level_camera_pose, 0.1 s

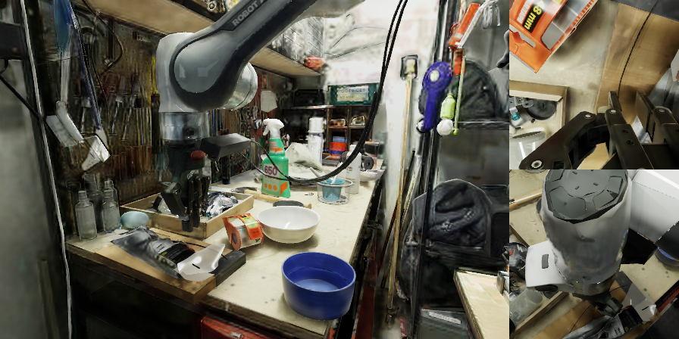R -130 207 514, 1 100 1, -34 1 -94, 23. Camera 273, 0 19 98, 100 1 0
R467552379501600501466501406023

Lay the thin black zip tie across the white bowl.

R467553379501600501467501406022
